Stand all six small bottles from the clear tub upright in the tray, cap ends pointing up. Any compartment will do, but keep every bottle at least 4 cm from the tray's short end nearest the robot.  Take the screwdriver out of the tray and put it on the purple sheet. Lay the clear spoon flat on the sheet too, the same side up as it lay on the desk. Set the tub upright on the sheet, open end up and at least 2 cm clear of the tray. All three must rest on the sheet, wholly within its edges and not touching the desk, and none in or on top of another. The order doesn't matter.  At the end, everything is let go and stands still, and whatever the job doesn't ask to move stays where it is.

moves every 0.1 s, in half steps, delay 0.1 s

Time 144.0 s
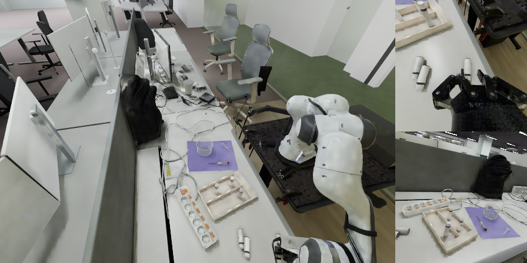C543 R597722306508579561599499488046e617601361

R499500504
R501500506
R502500504
hold
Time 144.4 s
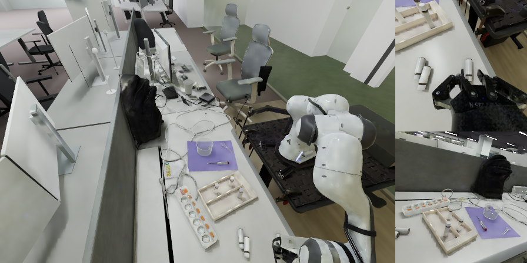C543 R596722307507579561599501488046e617601361

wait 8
R499510504
R501524508
R501536511
R500546513
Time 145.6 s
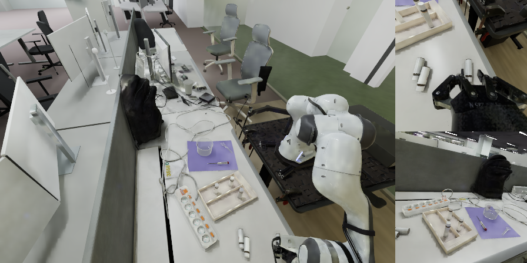C543 R596724307507579561599500488046e617601361

R500544510
R499542507
R497530503
R496522499
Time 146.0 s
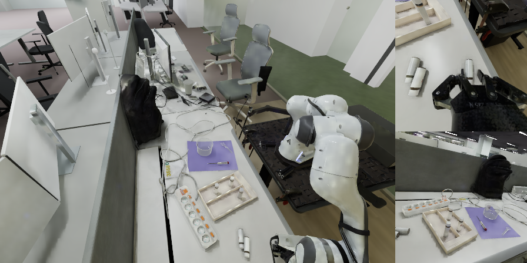C543 R597728309507579561599500488046e617602361

R494512498500500500495
R494508495500500500495
R495508496500500500490
R495508496500500500494
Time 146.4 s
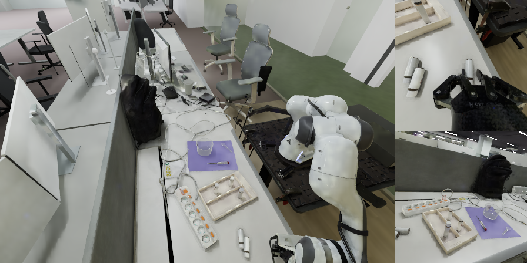C543 R597729310508579561599500488041e616602361

R495508496500500500495
R495508496
R495508496
R495508496
R495508496
R495508496
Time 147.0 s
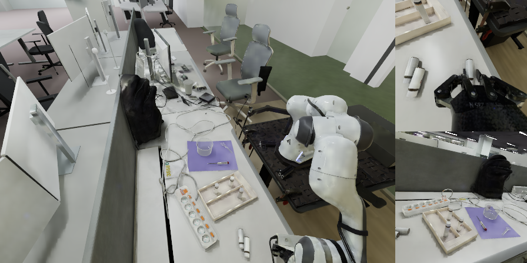C543 R597729310508579561599500488035e616602361

R497506495
R497502495
R498500496500500500465
R500498497500500500465
